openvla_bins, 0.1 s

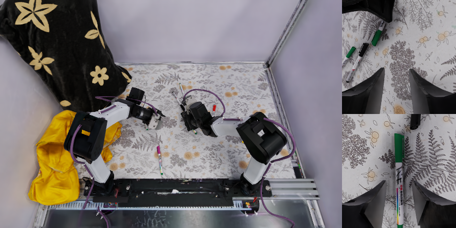R 94 40 1065, -36 -18 92, 86 -45 25, 36. L -44 28 1006, 83 32 45, -39 92 6, 33. Camera 972, -2 -50 -87

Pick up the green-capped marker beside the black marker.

128 128 128 129 128 128 112 128 128 128 128 128 128 106
